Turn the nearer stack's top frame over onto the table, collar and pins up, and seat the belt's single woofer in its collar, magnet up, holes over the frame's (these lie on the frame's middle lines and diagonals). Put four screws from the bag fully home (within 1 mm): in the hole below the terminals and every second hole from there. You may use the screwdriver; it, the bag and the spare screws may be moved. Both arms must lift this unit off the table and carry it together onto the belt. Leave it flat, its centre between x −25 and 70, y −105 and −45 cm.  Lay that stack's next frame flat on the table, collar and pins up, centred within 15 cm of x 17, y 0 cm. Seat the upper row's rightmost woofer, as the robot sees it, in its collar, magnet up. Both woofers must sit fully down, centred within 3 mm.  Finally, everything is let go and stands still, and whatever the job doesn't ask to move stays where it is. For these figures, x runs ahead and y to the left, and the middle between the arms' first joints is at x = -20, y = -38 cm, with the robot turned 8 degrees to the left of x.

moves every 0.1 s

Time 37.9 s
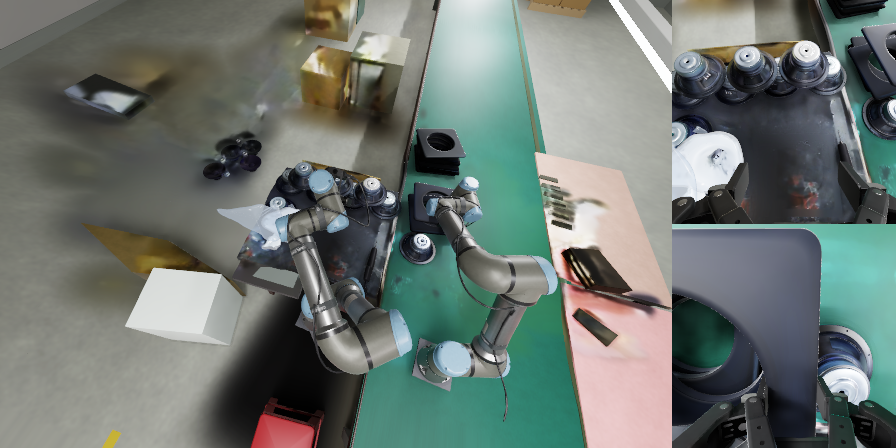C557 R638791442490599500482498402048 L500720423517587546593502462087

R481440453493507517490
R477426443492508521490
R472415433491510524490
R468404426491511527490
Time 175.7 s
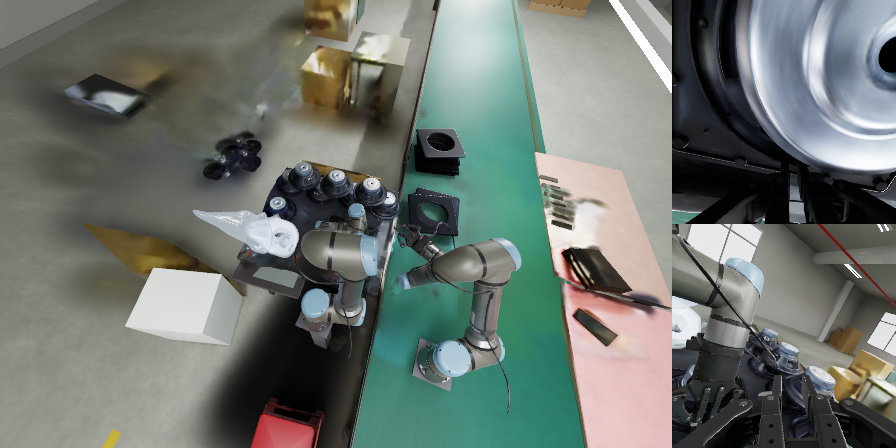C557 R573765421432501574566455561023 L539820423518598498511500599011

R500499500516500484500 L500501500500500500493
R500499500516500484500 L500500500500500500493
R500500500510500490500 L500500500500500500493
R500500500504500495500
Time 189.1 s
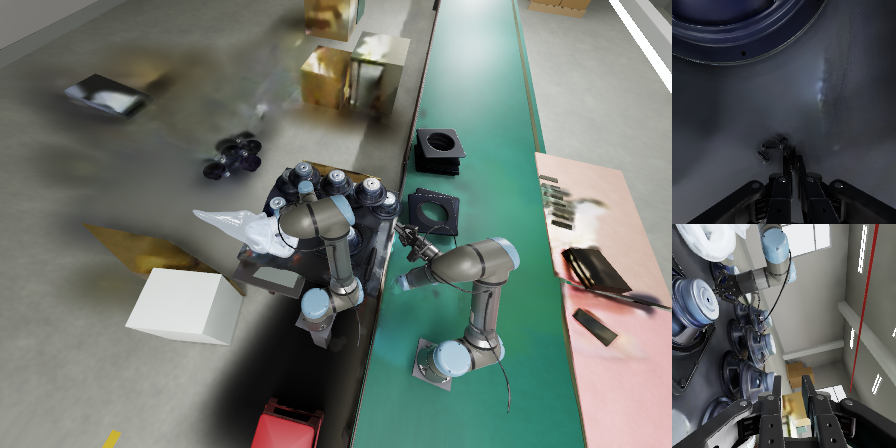C557 R573764421433500574518403517023 L463826464501600500564500577007

L500492500500500500493
L501487500500500501493
L502483499500500501493
L503482498
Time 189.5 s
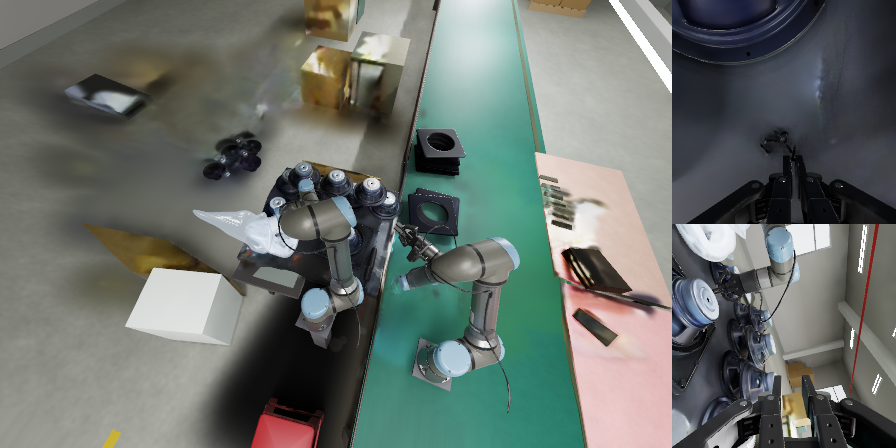C557 R573764421433500574518403517023 L463823463500600500564500577007

L503482498
L504482499
L504482499
L503484499
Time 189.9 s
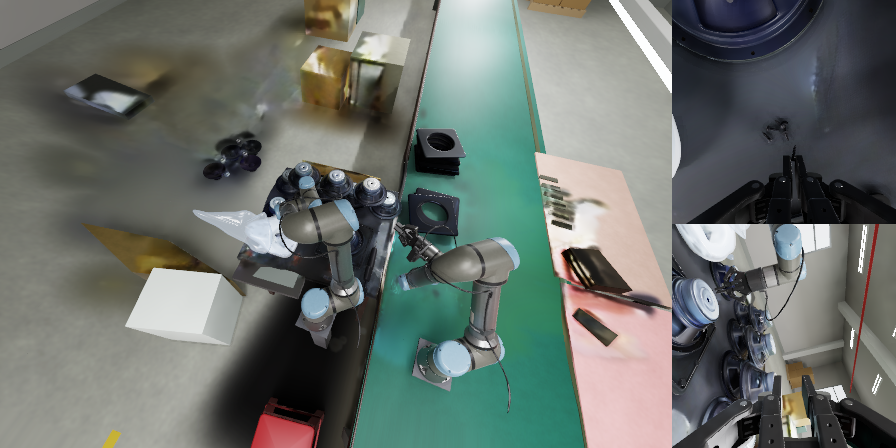C557 R573764421433500574518403517023 L465817462500600499564500577007

L502490499
L501495500
L501498501
L500498501
L500498501
hold
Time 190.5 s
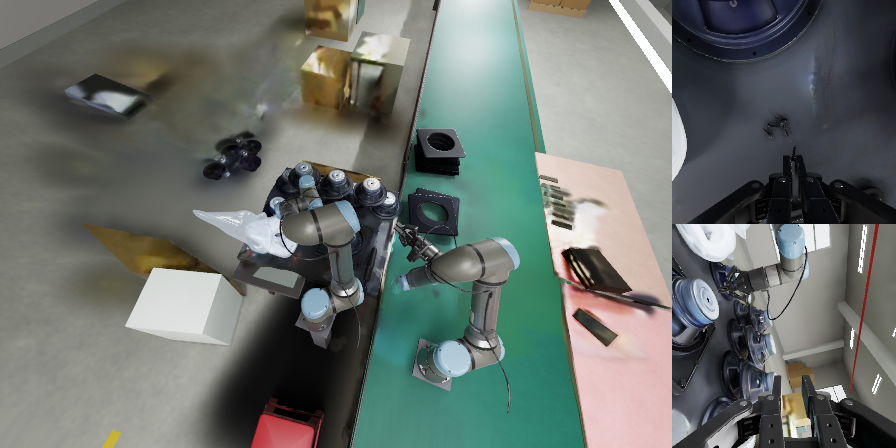C557 R573764421433500574518403517023 L465815462500600500564500577007

hold
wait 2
L508497501500503500493
L530487502500512500493
L563474502500526500493
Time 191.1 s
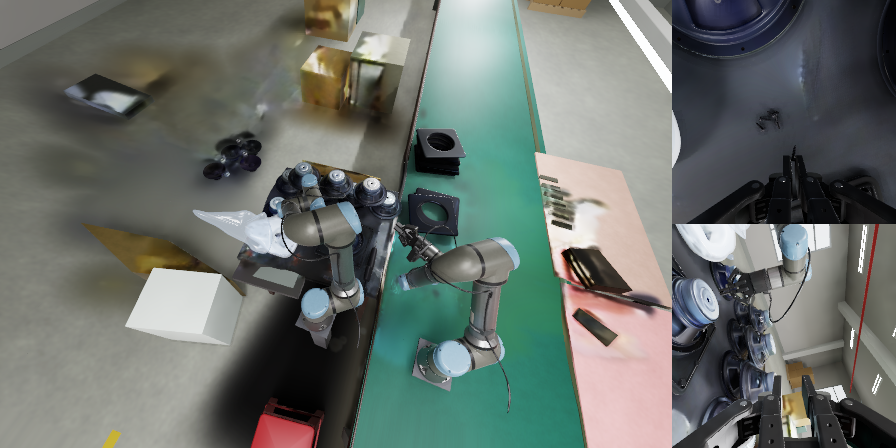C557 R573764421433500574518403517023 L471812463500600500570500571007

L594460497500539500493
L618450486500549500493
L632442470500556500493
L638438452500560499493
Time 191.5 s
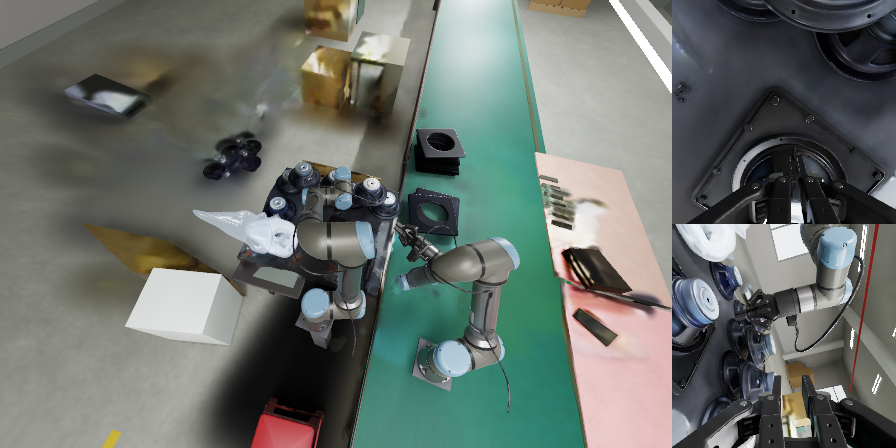C557 R573764421433500574518403517023 L513794456500600500598500517007

L589459463500540499493
L583459453500539500493
L582457440500542500493
L603443415501555500493
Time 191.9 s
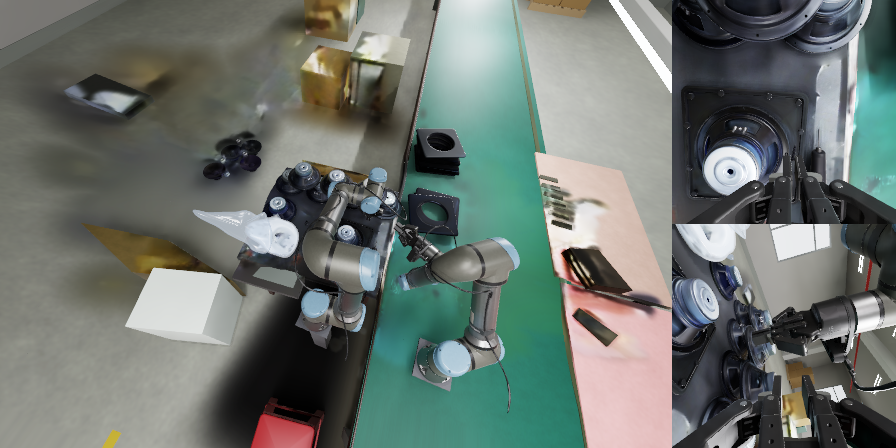C557 R573764421433500574518403517023 L547777436500600500592500462007

L579452419500548500493
L556463432500537500493
L532477456500523500493
L514490479500510500493
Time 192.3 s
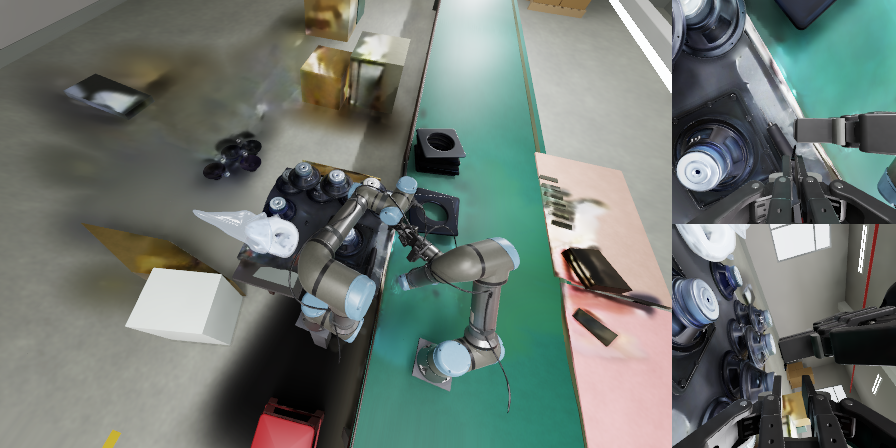C557 R573764421433500574518403517023 L565765415500600500569500428007

L504498495
hold
hold
hold
L503501503
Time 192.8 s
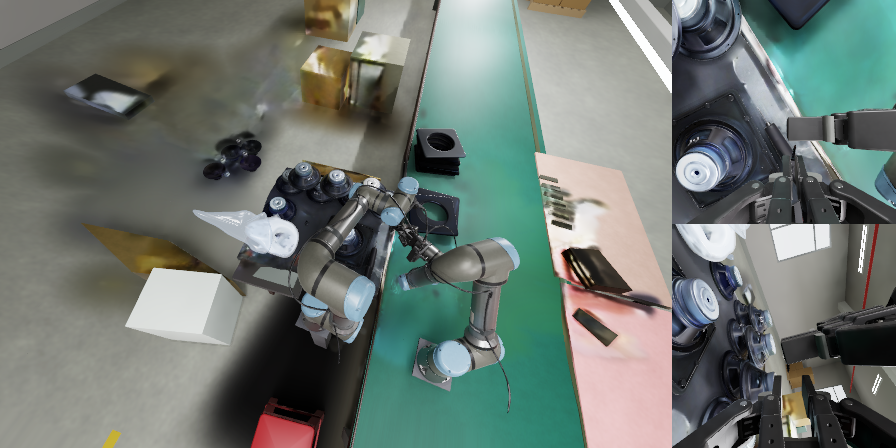C557 R573764421433500574518403517023 L566765413500600500568500426007

L505500505
L508499507
L507499507
R500500500500500499476 L505500505
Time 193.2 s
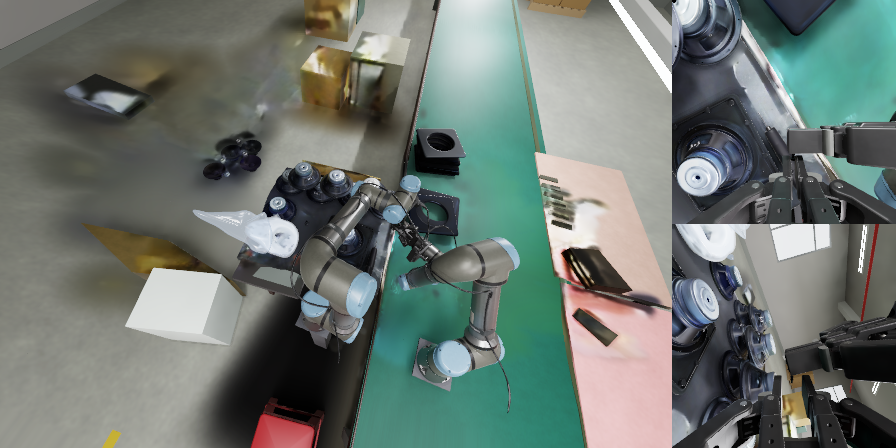C557 R573765421433500574518403517023 L569764416500600500568500426007

R500500500500500499476 L502500502
R500499500500500500478
R500499499501500500495
hold
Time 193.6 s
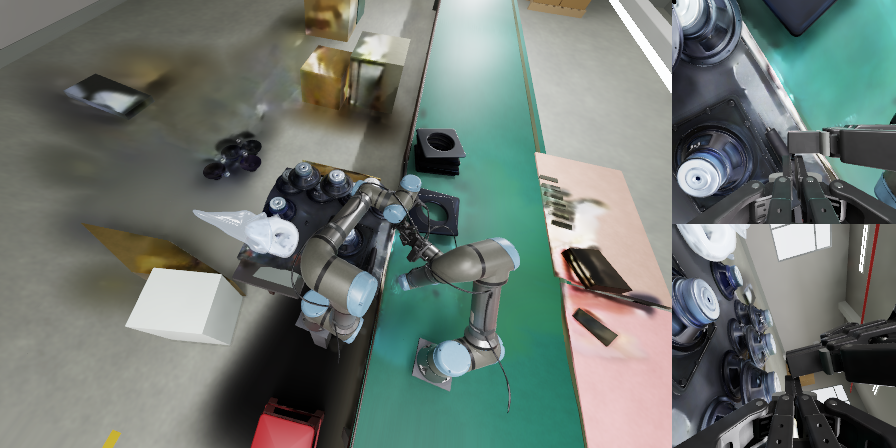C557 R573765421433500574518403516002 L569765416500600500568500426007

hold
hold
hold
L500500500500500500514
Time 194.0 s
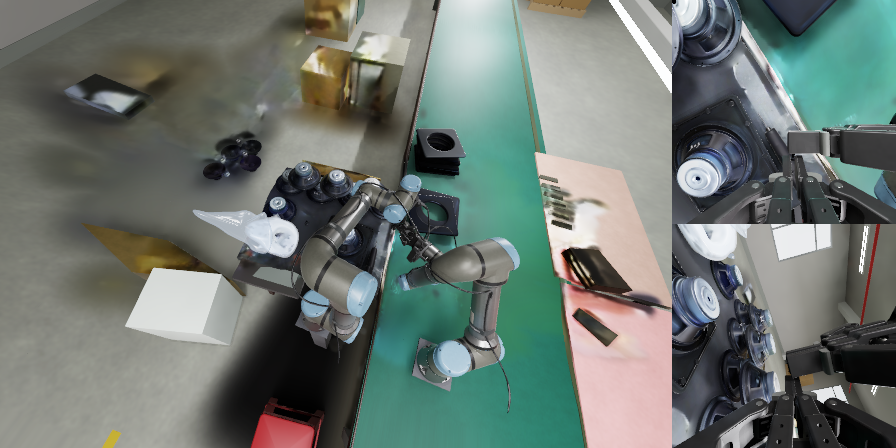C557 R573765421433500574518403516002 L569765416500600500568500426007

L500500500500500500512
L500500500500500500512
hold
L499499500
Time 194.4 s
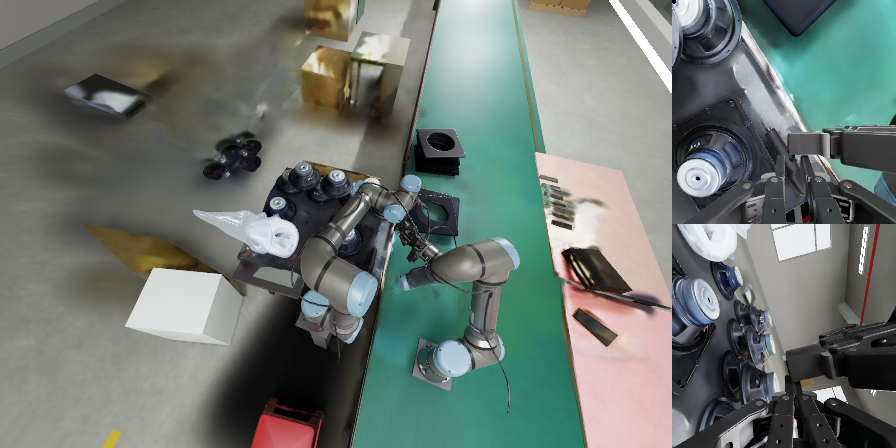C557 R573764420433500574518403516002 L569764416500600500568500426019

L498497499
R501500501488500513498 L497494497498500498500
R501500501476500525498 L496491496496500496500
R501500500466500537498 L498489498494500494500
R500499500466500538498 L500488501494500494500
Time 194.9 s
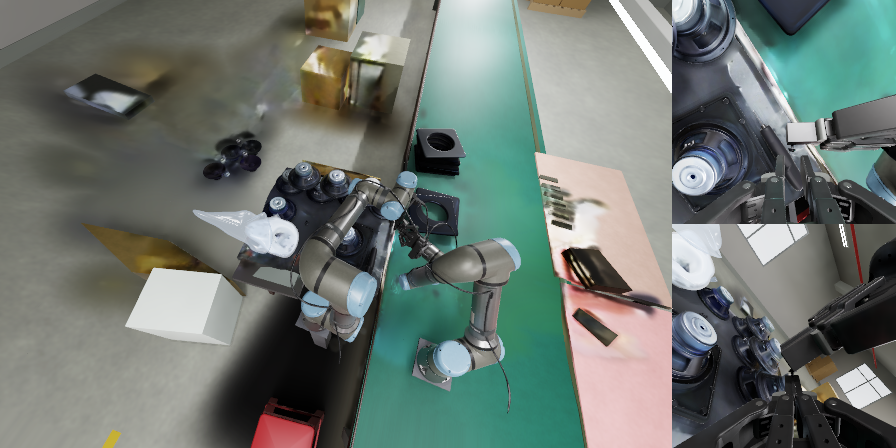C557 R573765420433500574545421542002 L568761415505600495567493427019

R501499500464500540498 L504490505494500494500
R501500501463500540498 L507494508493500494500
R501500501462500540498 L509499510493500494500
R500499501463500541498 L510502510493500494500
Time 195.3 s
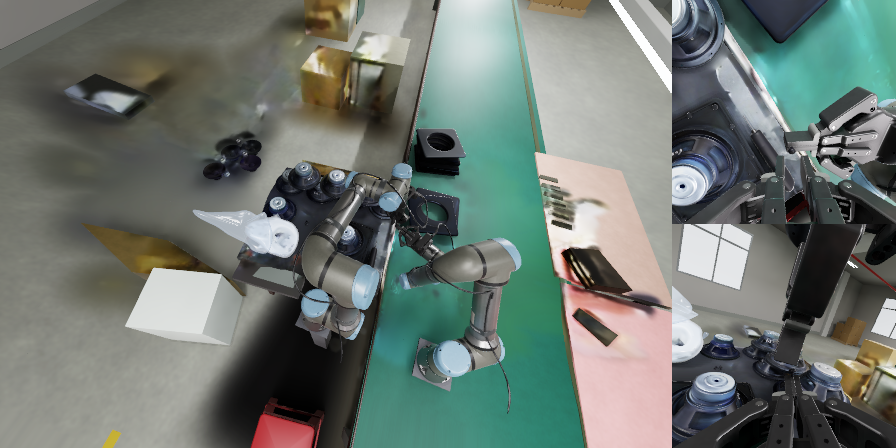C557 R573765421432500574572478566002 L571759418512598487567482428019

R501499500477500526498 L507506505496500496500
R501499500490500511498 L504508502
L501506499
L500504499
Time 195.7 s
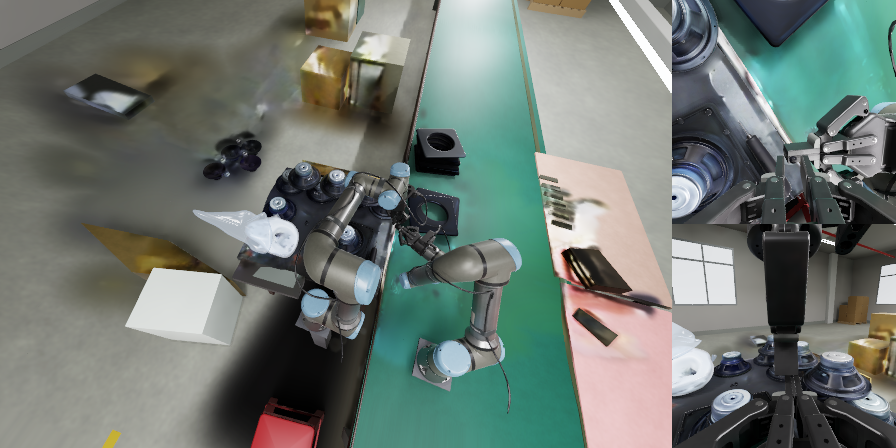C557 R573764421432500574574500568002 L572761419515598484566478428019

L500502499500500500481
L500502499500500500481
L500501499500500500481
L499501499500500501493
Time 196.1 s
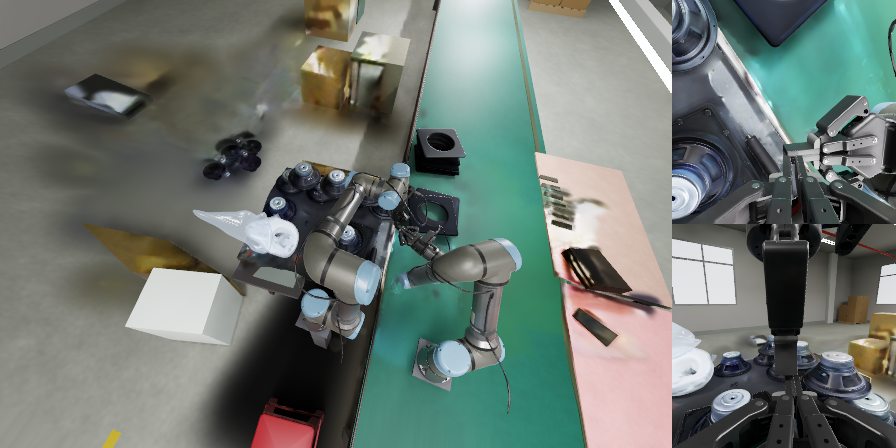C557 R573765421432501574574500568002 L572762419515598484566478428007

L499501499500500501493
L499501499500500500493
hold
hold
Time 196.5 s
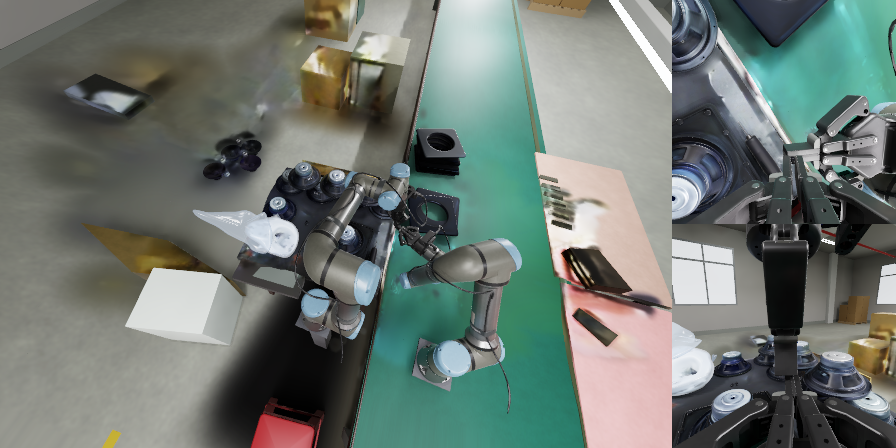C557 R573765420432501573573500568002 L572762419515598485566479428007

R500500501500500500514
R500500500500500500510
R500500500500500500509 L499499500
L499498500
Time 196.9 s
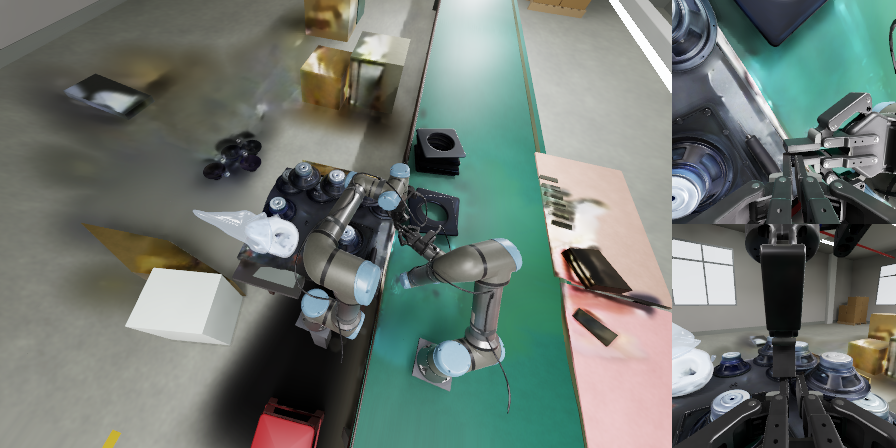C557 R573764421432500574574500568011 L572762418515598484566478428007

R499501500500500500512 L498492501
R499501500500500500512 L498488502
R499501500500500500511 L500484501
L503486498
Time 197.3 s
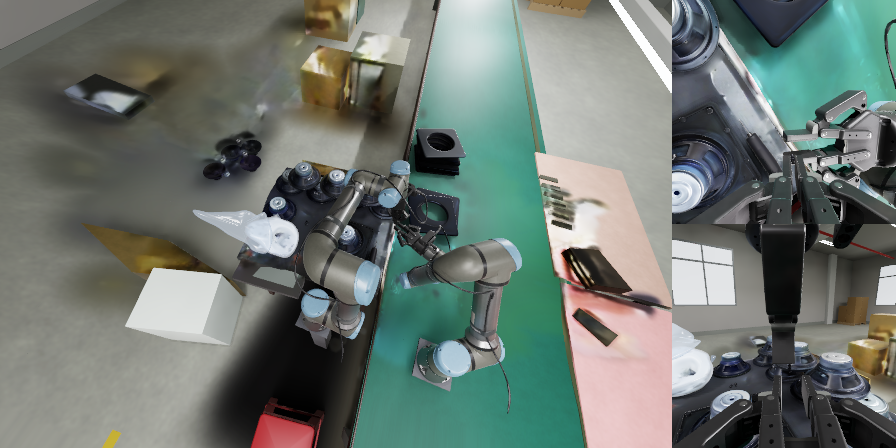C557 R573764421432500574574500568024 L572758419515598484566478428007

L504488496
L504489495
L504490496
L503493497
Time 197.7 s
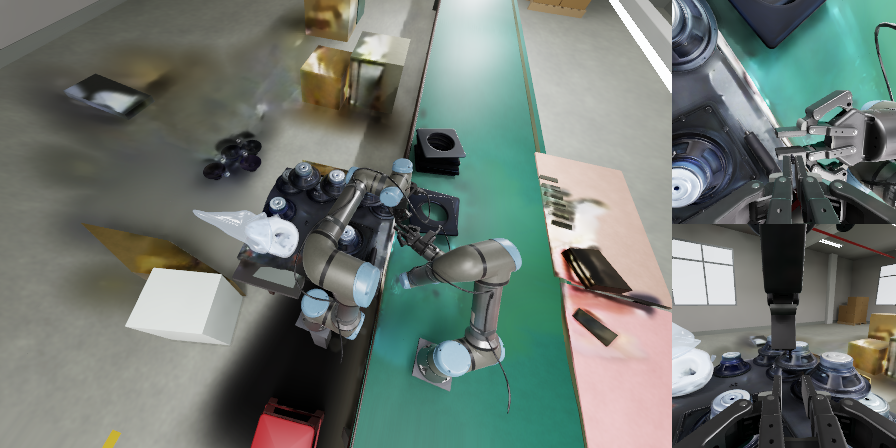C557 R573764421432500574574500568024 L573754417515598484566478428007

L503494498
L503494497
L504492497
L503493497
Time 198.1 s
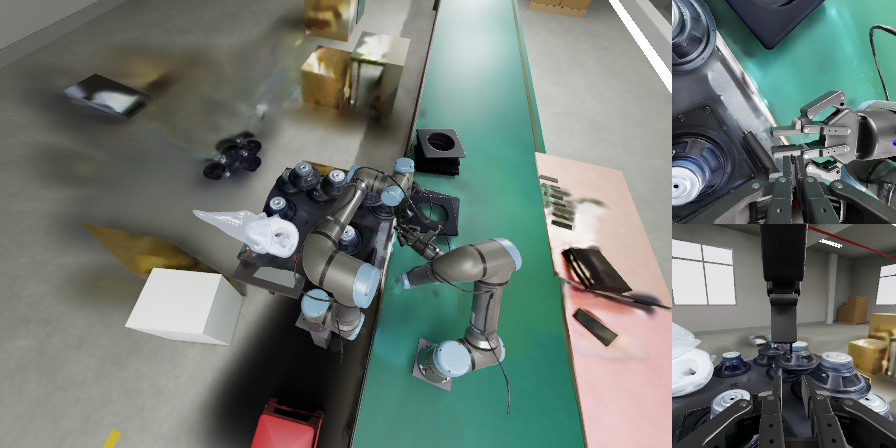C557 R573764421432500574574500568024 L574753417515598484566478428007

L503494497
L503495497
L503495497
L502495498
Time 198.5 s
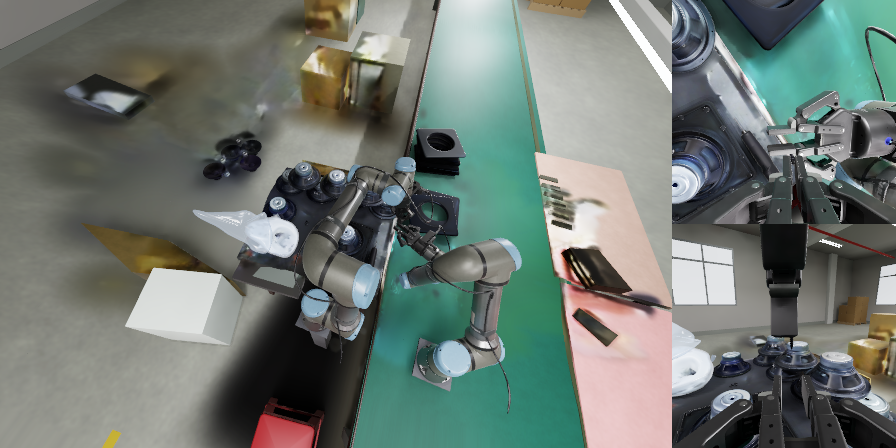C557 R573764421432500574574500568024 L575751416515598484566478428007

L502495498
L502495498
L502496498
L502496498
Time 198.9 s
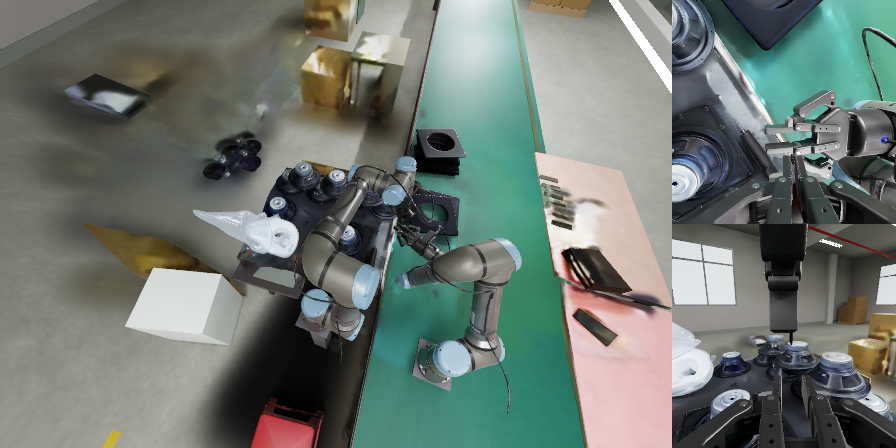C557 R573764421432500574574500568024 L575750415515598484566478428007

L502496498
L502496498
L502497498
L502496499
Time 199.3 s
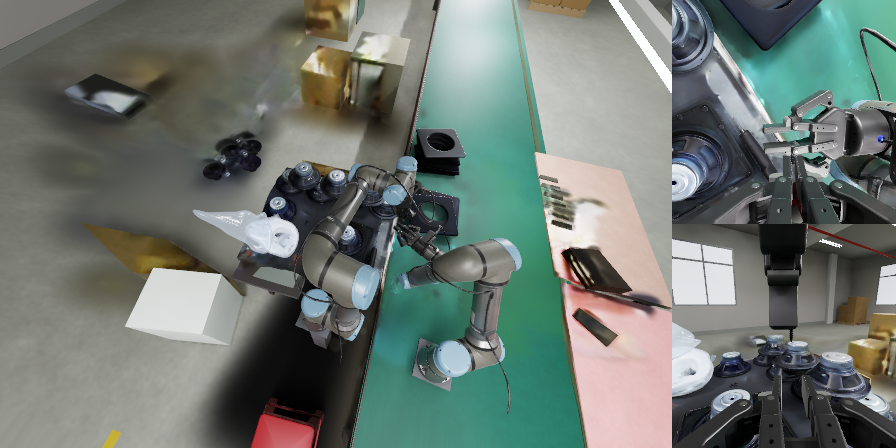C557 R573764421432500574574500568024 L575749415515598484566478428007

L502496499
L502496499
L502497498
L502497498
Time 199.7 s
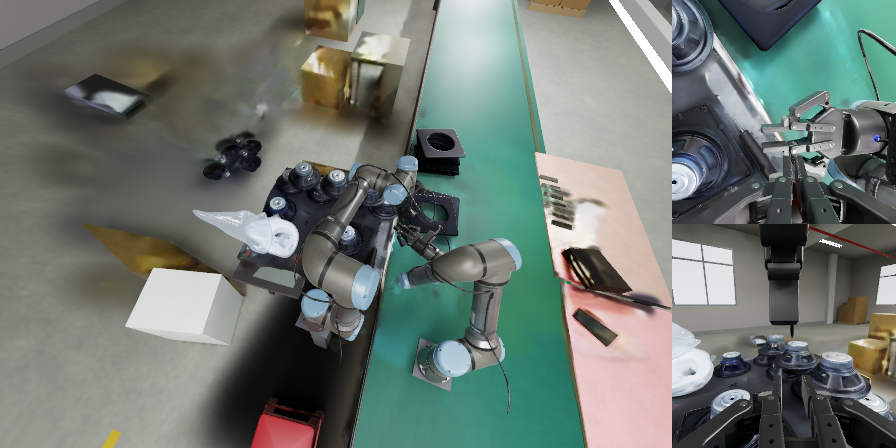C557 R573764421432500574574500568024 L576748414515598484566478428007

L502497498
L501498499
L501498499
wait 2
L500500500
L500501502500502500493
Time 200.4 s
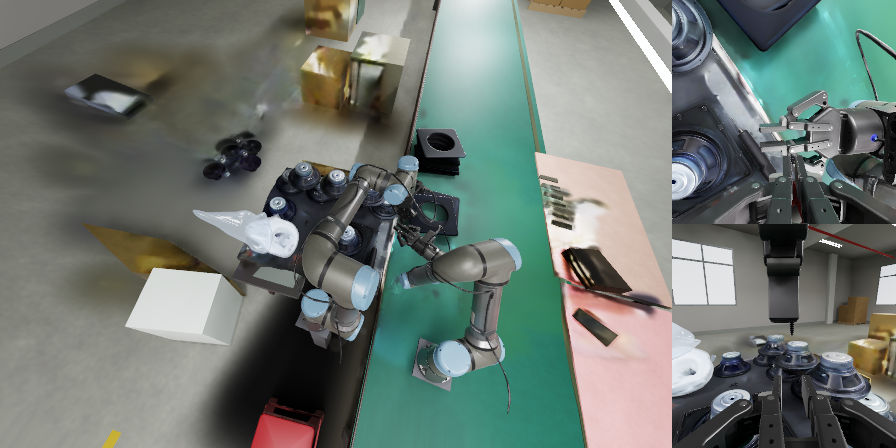C557 R573764421432500574574500568024 L576748414515598484566478428007

L498503504501504500493
L497505507501506499493
L495508509502508499493
L494510511502510499493
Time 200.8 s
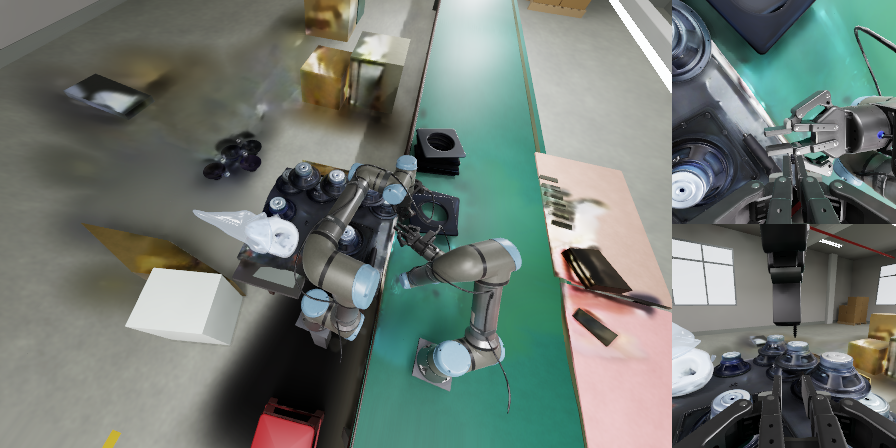C557 R573764421432500574574500568024 L575749416515598485560479422007

L493512512502512499493
L492514514502514499493
L491515515503515498493
L489516516504517498493
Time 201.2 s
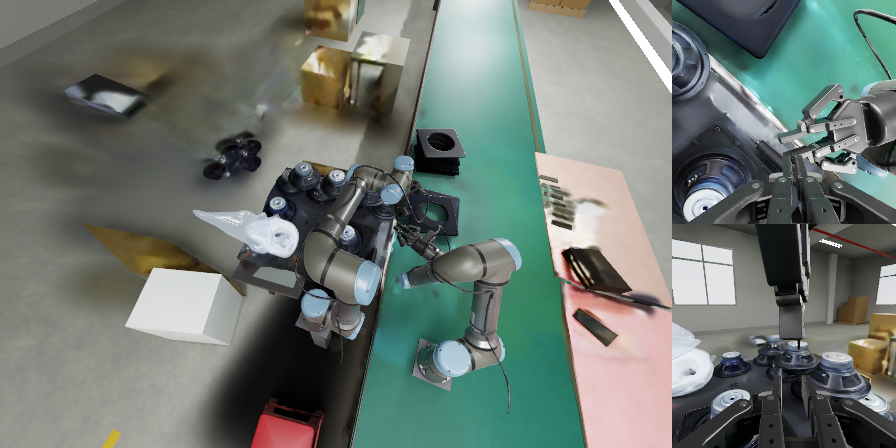C557 R573764421432500574574500568024 L573753421514598486545481413007

L488517517504518498493
L487518518504520498493
L486520519504521498493
L484520520504522498493
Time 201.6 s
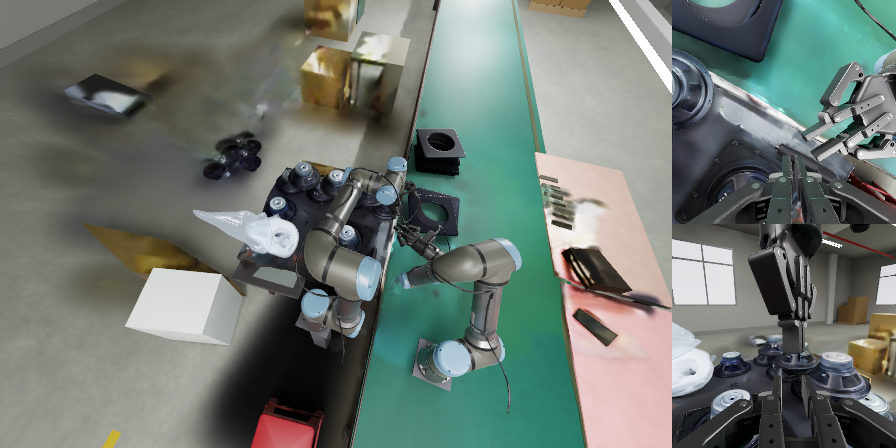C557 R573764421432500574574500568024 L568759427514598488521485403007

L483521520504522499493
L482522520504523499493
L481523520504524499493
L480523520504525499493
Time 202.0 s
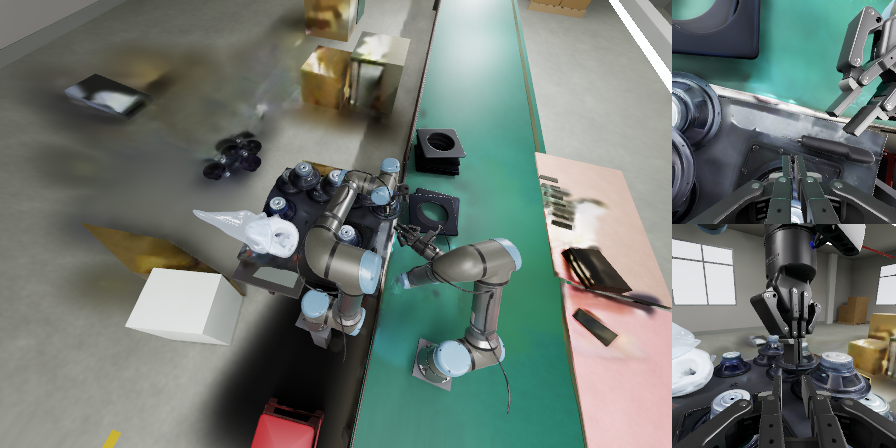C557 R573764421432500574574500568024 L562766435512599489491490401007

L480523519505525499493
L479523518505526499493
L478523518504526500493
L477523518504526500493
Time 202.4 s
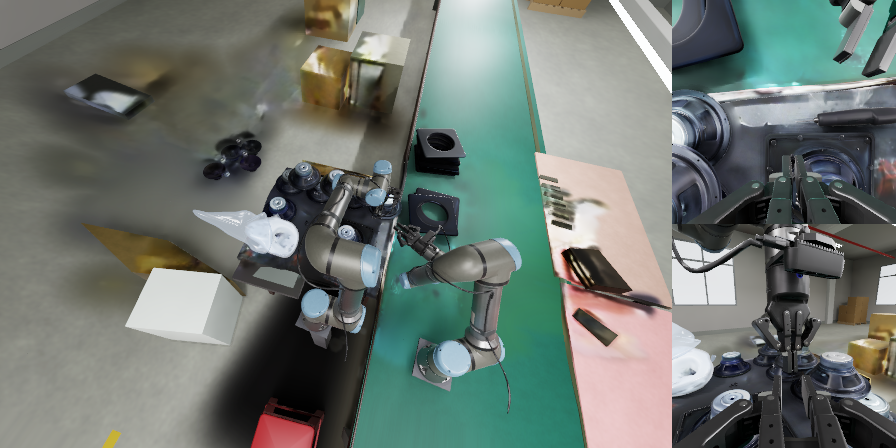C557 R573764421432500574574500568024 L556773440511599492464496407007

L477523517504526500493
L476523516504526500493
L476523515503526501493
L476522514503525501493
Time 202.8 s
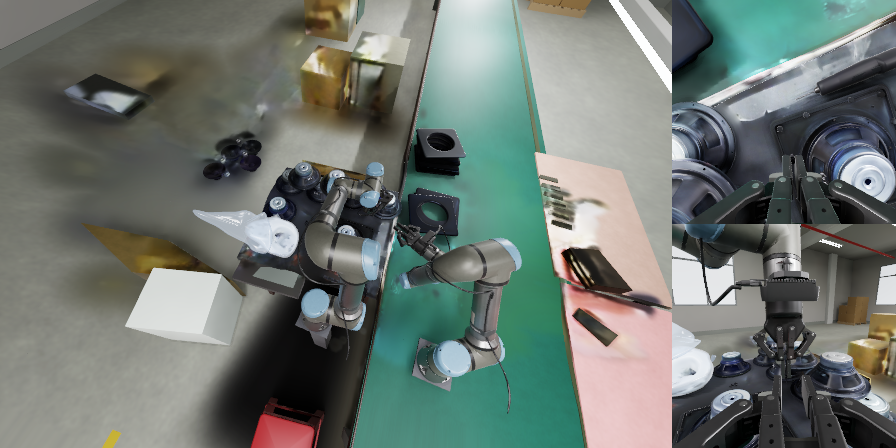C557 R573764421432500574574500568024 L547781447508599494433501426007

L477522513503525501493
L477521512503524501493
L477521511503524501493
L477519510503523501493
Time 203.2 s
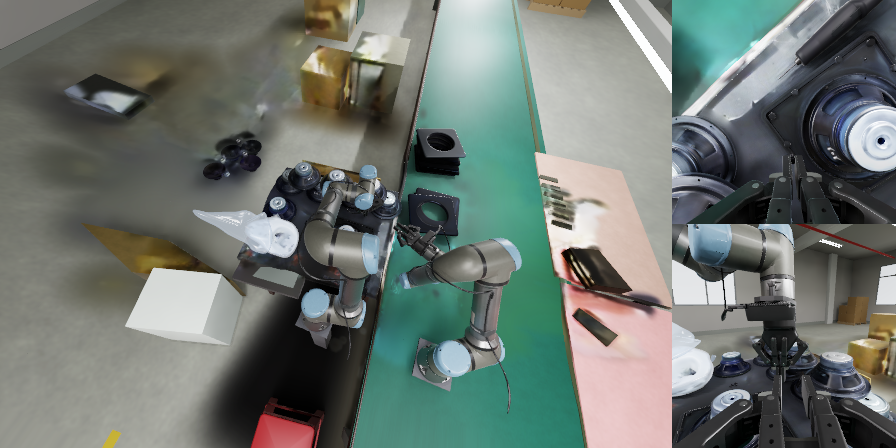C557 R573764421432500574574500568024 L539788452505600496414503450007

L478519509503522501493
L479517508502520502493
L480517507501519502493
L481515507501518502493
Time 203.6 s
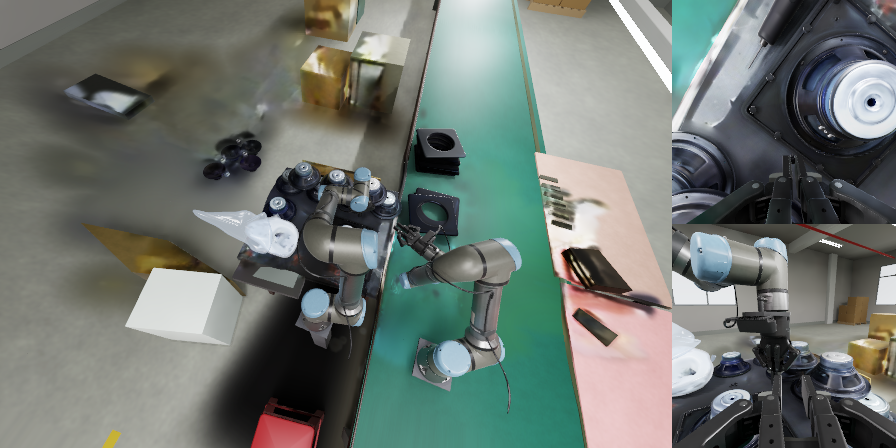C557 R573764421432500574574500568024 L532793454503600498404502471007

L482515506501517501493
L484513505501515501493
L486512503501513501493
L488511503501512502493
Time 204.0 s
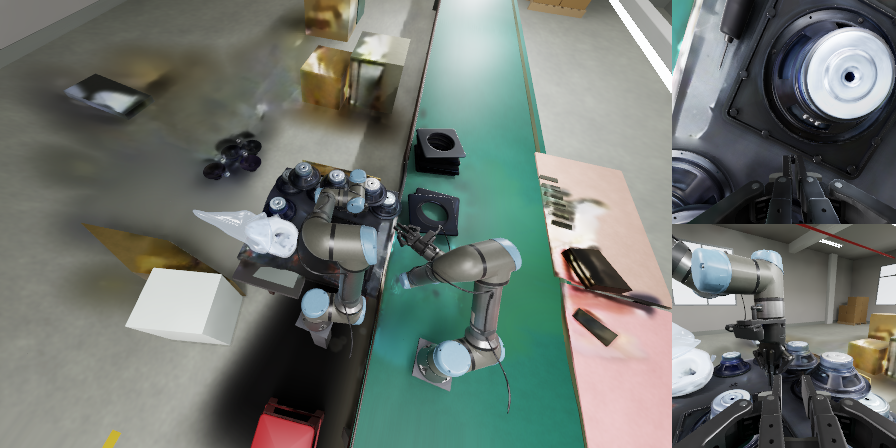C557 R573764421432500574574500568024 L526798456501600499400501492007

L489510502501510502493
L491508502500508501493
L493506501500505500493
L496504500500503500493
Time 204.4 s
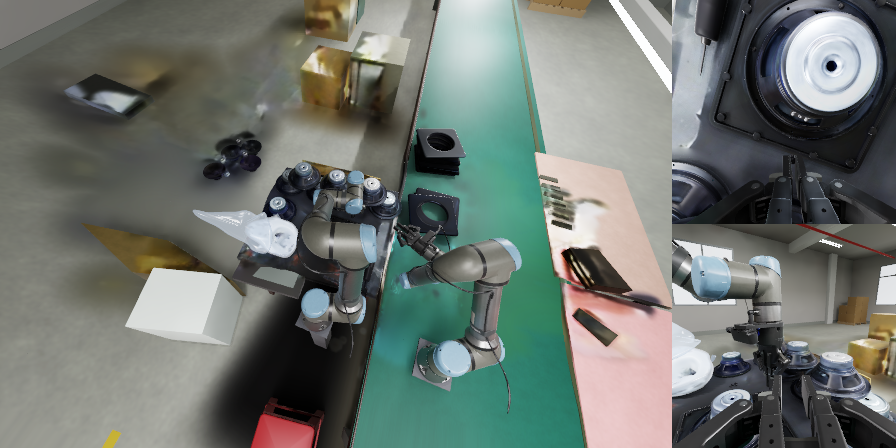C557 R573764421432500574574500568024 L524800457500600500400500501007

L498503500
L499502499
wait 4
L499518501
L498549500
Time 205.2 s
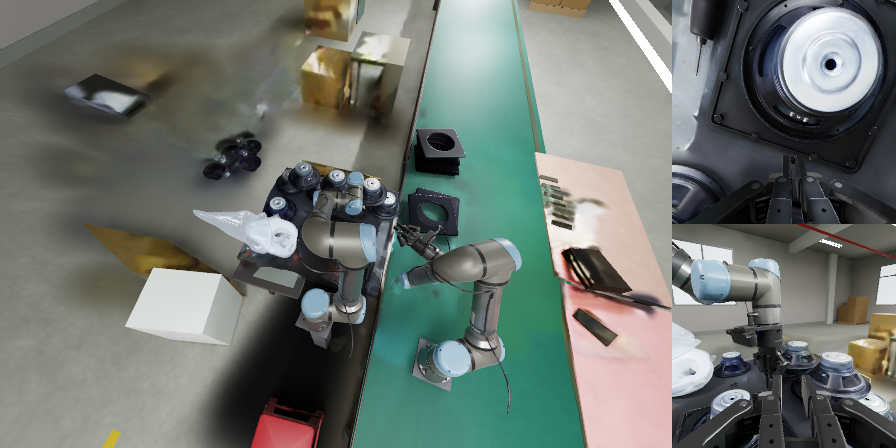C557 R573764421432500574574500568024 L523803457500600500400500502007

L498562498
L499542497
L500513499
hold
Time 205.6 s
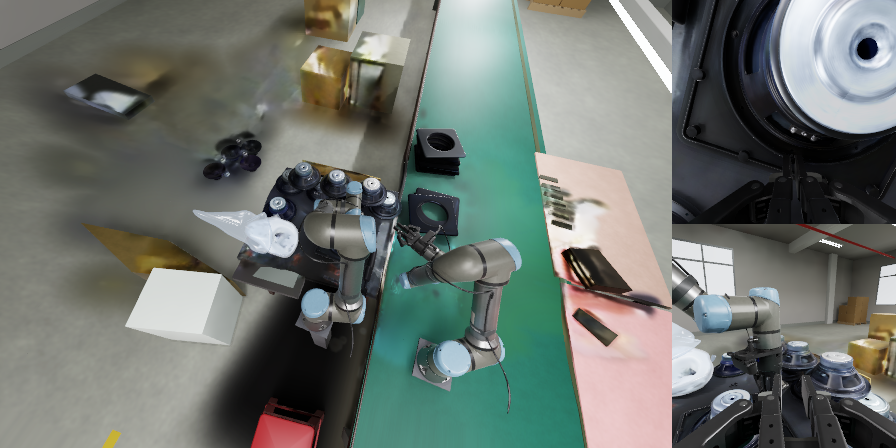C557 R573764421432500574574500568024 L523816457500600500400500502007

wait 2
L499501500
L499502501
L499503501
L500503501
L500503500
L500503500
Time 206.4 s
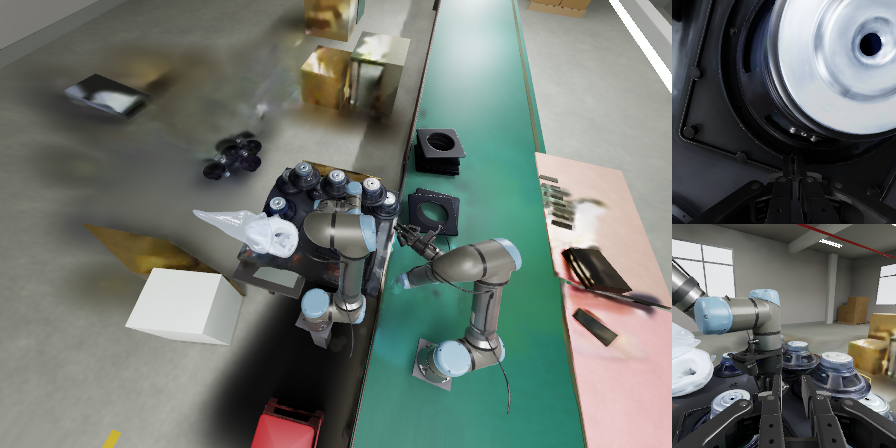C557 R573764421432500574574500568024 L523818457500600500400500502007

L500503500
L500502500
L500502500
L500503500
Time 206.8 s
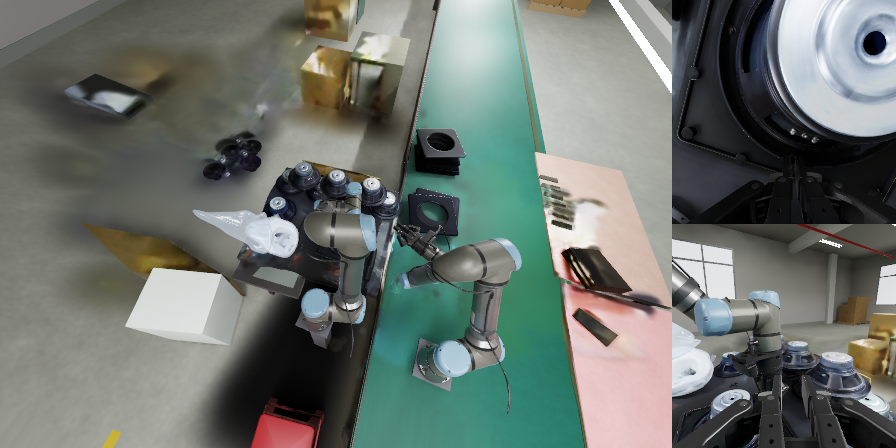C557 R573764421432500574574500568024 L523818457500600500400500502007

L500504500
L500503500
hold
hold
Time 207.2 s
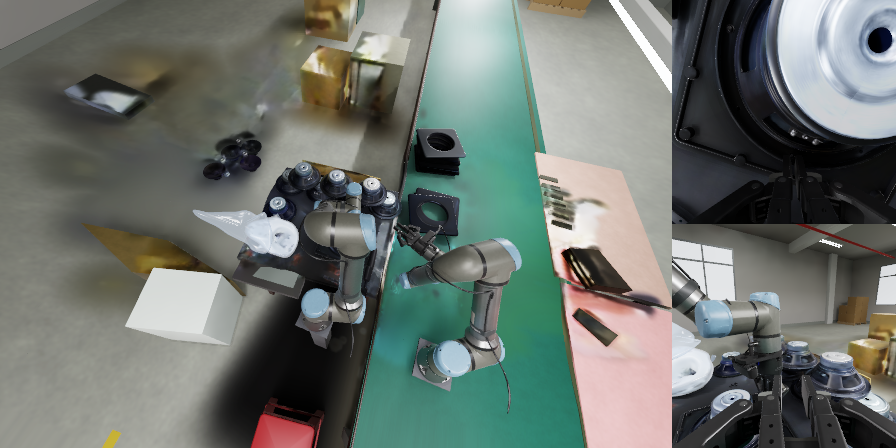C557 R573764421432500574574500568024 L523819457500600500400500502007

hold
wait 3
L500501500500499500514
L500501500500499500505
L500500500500500500505
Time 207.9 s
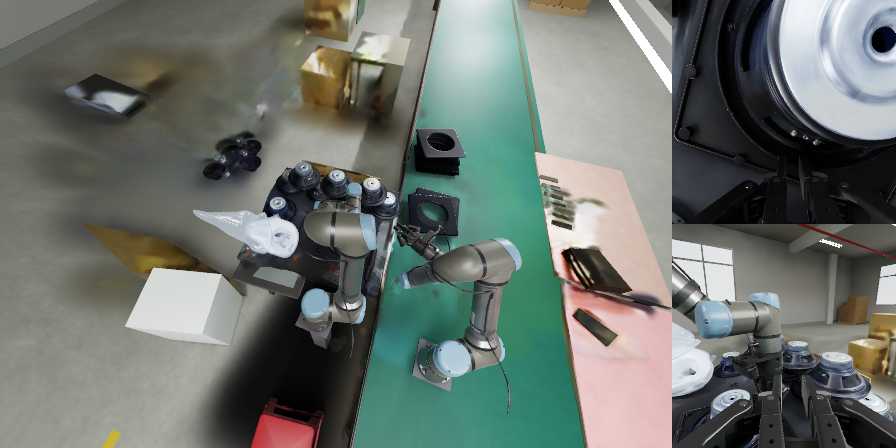C557 R573764421432500574574500568024 L523819457500600500400500501015

hold
L500500500505502500500
L500500501510503500500
L500499501514505499500
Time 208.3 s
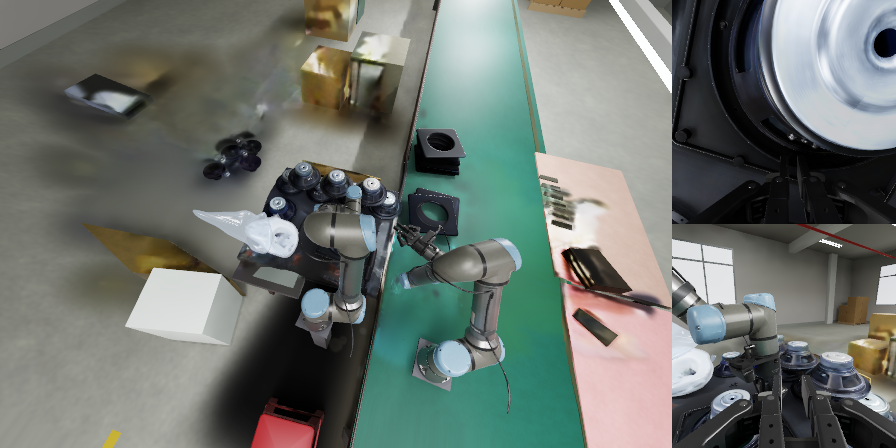C557 R573764421432500574574500568024 L523820457500600507400500504012

L501498502514506499500
L501499501509504499500
L501500501504502500500
L501499501500500500488
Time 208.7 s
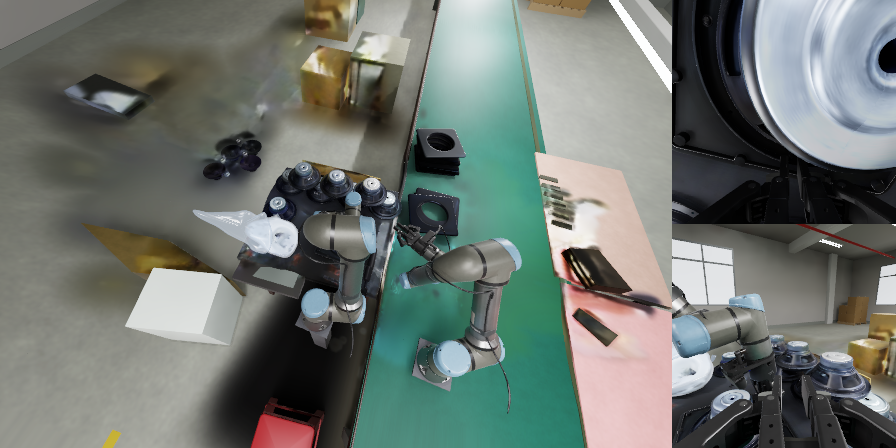C557 R573764421432500574574500568024 L523820457502598517400500509012

L500499500500500500488
L500499500500500500488
hold
hold
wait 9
